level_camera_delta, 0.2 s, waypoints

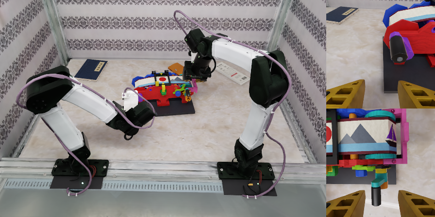R 120 643 855, -16 90 40, 99 14 8, 34. L -130 727 770, -10 36 93, 100 2 10, 33. Camera 820, 0 69 73, 100 0 0

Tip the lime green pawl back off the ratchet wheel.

R490512505492495503500 L500500500500500500501
